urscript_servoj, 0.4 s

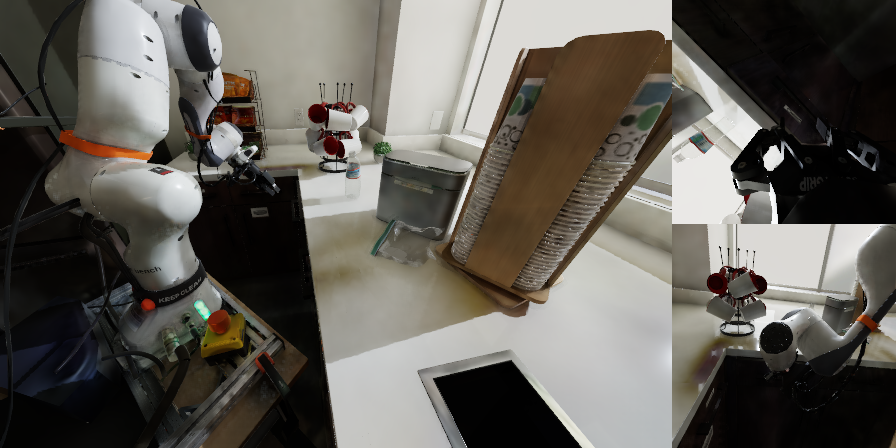R joints 25 26 17 -118 -60 118 84, 506 254 -13, 38 -55 -74, 14 83 -55, 60. Camera -71 -508 412, 68 49 -55, 59 -81 1
servoj([0.4365, 0.4613, 0.2996, -2.0557, -1.0542, 2.0611, 1.4675])
rq_move(82)

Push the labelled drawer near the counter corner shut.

halt
